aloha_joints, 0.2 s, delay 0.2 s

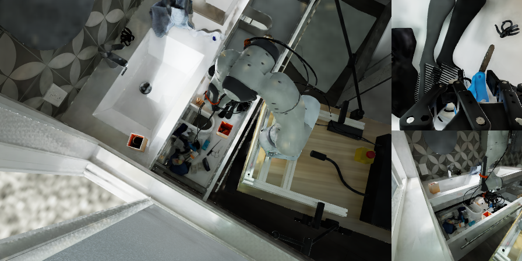R joints -9 37 -12 -145 16 172 46, 322 -182 -231, -19 -2 -98, 97 17 -19, 40. Camera 303 345 1194, 7 -20 -98, -94 -33 0
[-0.157, 0.648, -0.204, -2.529, 0.272, 3.001, 0.802, 0.45]

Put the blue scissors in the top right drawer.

[-0.184, 0.691, -0.180, -2.499, 0.285, 3.034, 0.793, 0.46]
